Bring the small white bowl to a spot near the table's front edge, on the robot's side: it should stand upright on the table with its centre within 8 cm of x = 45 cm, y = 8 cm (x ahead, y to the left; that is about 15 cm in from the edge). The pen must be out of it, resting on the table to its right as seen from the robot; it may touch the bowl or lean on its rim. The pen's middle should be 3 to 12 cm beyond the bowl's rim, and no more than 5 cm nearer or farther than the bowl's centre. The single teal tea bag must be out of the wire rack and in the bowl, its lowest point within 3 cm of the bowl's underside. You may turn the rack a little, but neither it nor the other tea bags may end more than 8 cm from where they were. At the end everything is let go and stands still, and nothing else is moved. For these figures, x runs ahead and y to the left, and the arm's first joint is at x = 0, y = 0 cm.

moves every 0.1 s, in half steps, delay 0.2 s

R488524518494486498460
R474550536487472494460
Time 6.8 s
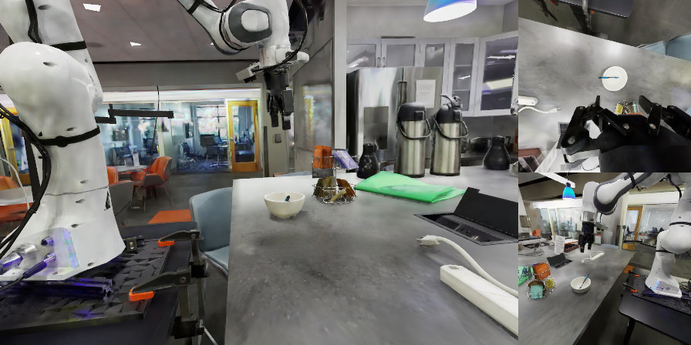C508 R518502448505599512471490595088e419394384

R458584559479454491460
R449608577474442488468
R447622583473434487477
R452628583473432487487
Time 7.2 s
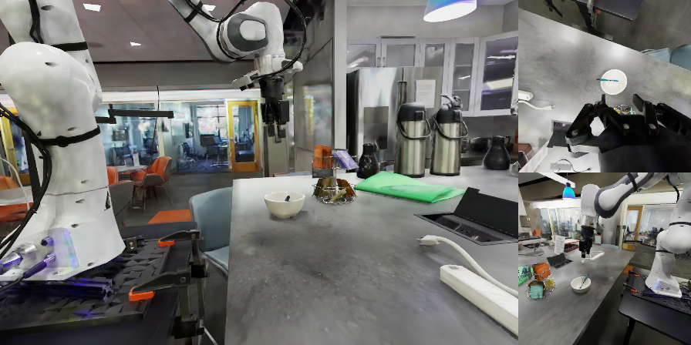C508 R513510454507600505455499589057e422395387

R463630574473432487495
R473630566473434487500
R488616547478446490500
R503600535482456491500
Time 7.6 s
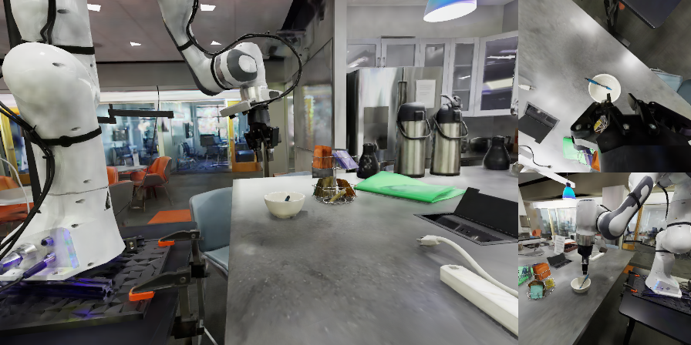C508 R505529464514599493426515566043e432398394

R513562523490472493500
R519532518496486495500
R520508513
R517496511
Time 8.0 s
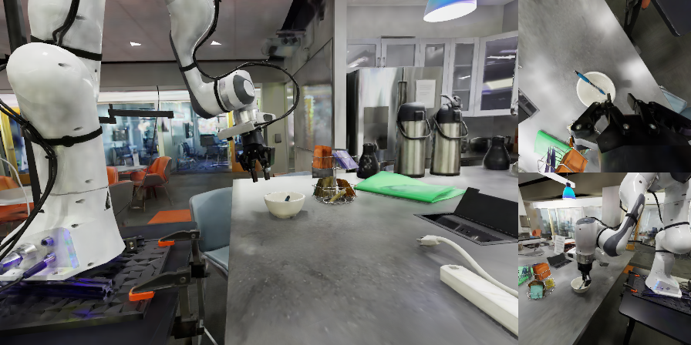C508 R503542467518598488416521549043e441402399

R513494509
R512494508
R508496506
R507498504
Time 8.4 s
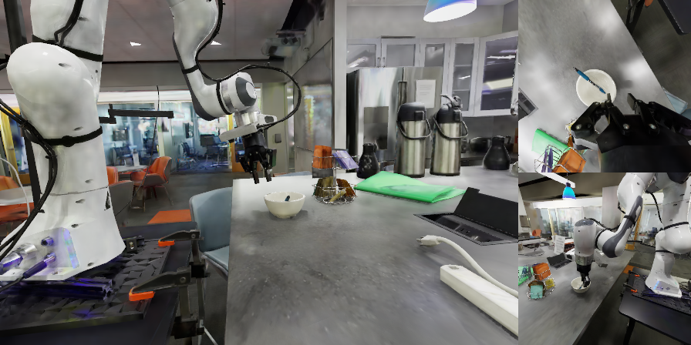C508 R504542467519598488415522549043e442403400

hold
hold
hold
hold
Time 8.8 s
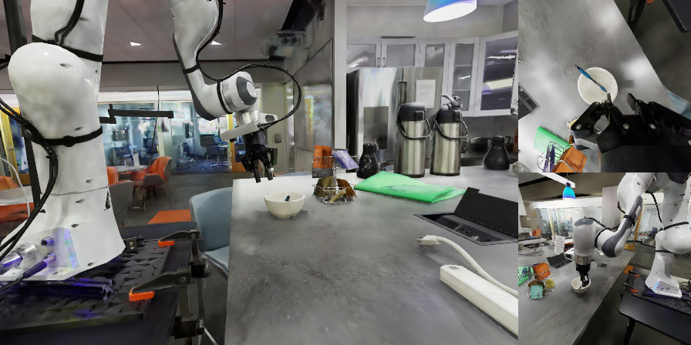C508 R505542468520597489416523549043e442403400

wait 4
R505534496
R509568494
R513590492
R512600493
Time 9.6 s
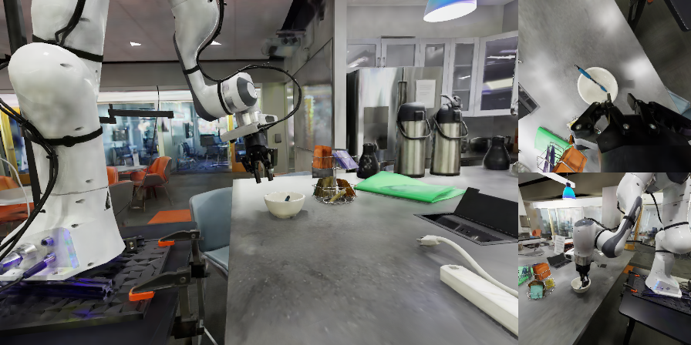C508 R506544468521597489416524549043e445404402

R508572498501500503460
R507542504499500502460
R504514508500500500460
R504498508500500500469
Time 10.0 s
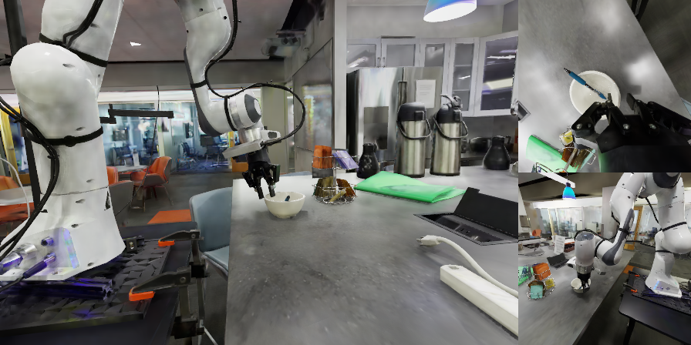C508 R507557466519597488416522549031e451409405

R502494504501500498478
R502494501500500500487
R500496500500500500492
R500496500500500500492
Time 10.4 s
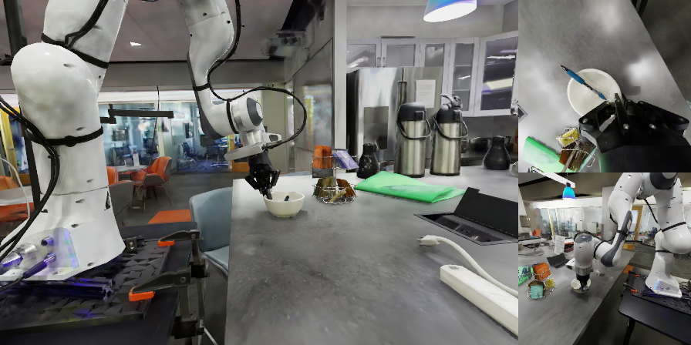C508 R508557467519597489416522549008e452410406

R500496500500500500492
R500496500
R500496500
R500496500
R498496499
R498496499
R498496499
R498496499
R499496497
R504474483500512500492
R507450468500526500492
R519436424498546499492
R527432383498562499492
R532454344497572501492
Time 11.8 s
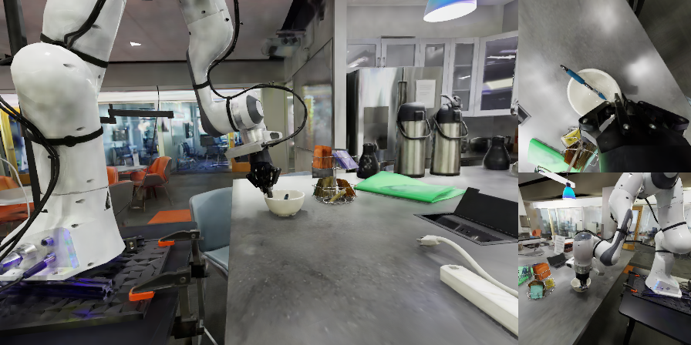C508 R509553465518598488421522557008e450408404

R534478323497576501492
R527510337497570501492
R517532362499564502492
R507544403501550503492
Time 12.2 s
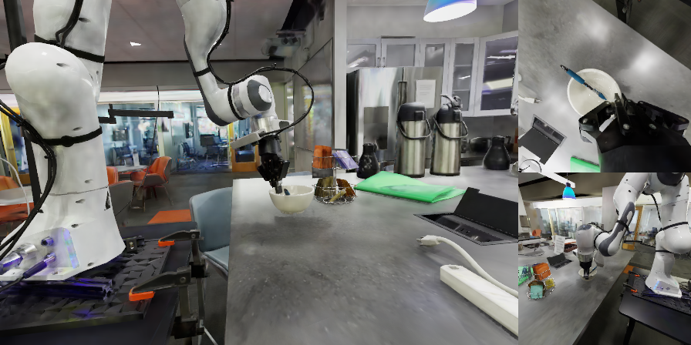C508 R517548443513597481446523581008e447404398

R502548436502540501492
R497548469502524501492
R496550488502514501492
R497540498502508501492
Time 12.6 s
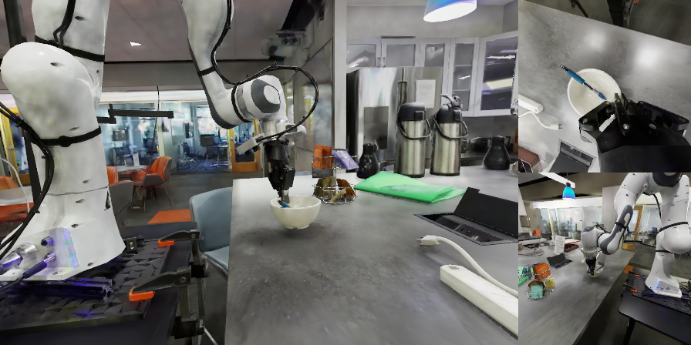C508 R518552430509597478464524590008e448404395

R498530499
R503522499
R506516499
R506514499
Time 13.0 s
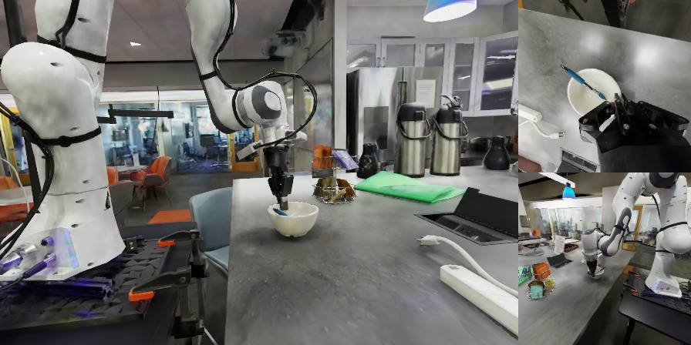C508 R517555430507597478467523592008e450405396

R506514499
R504514498
R504512498
R504508501
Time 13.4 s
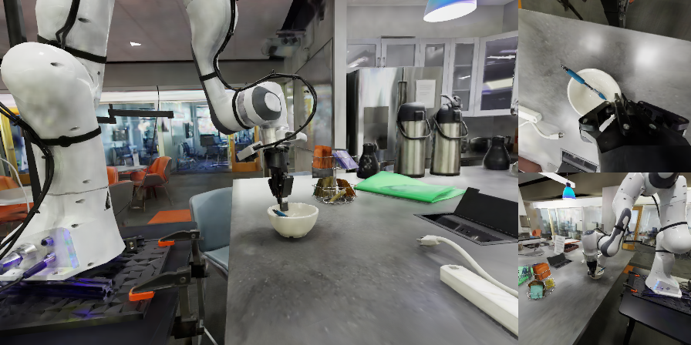C508 R517556430507597478467523592008e451406396

R504502501
hold
hold
hold
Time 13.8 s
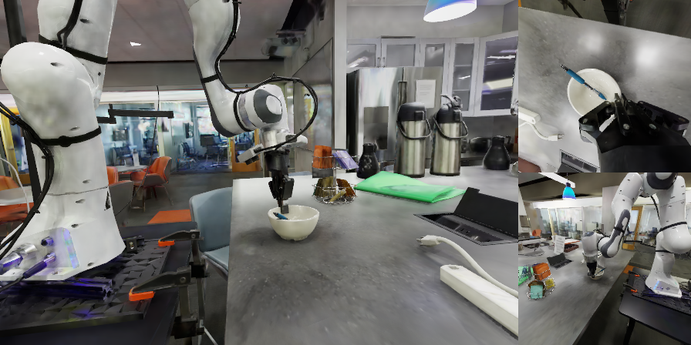C508 R518557430507597478467523592008e452406396

hold
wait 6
R497498501500498500524
R497498501500498500524
R495478504500498500523
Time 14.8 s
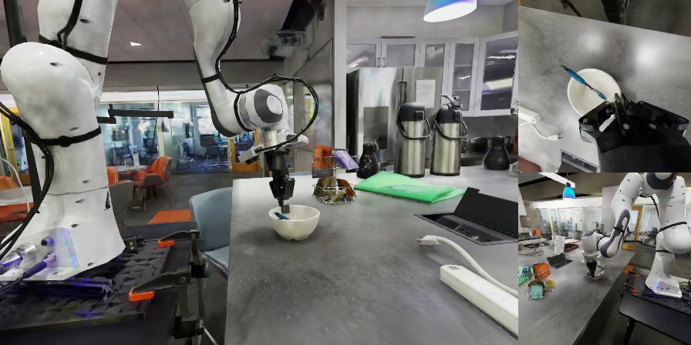C508 R518557430508597478468523592008e452406396

R493460507500500500515
R493432503500490507506
R490412493500482514500
R493424474499466526500
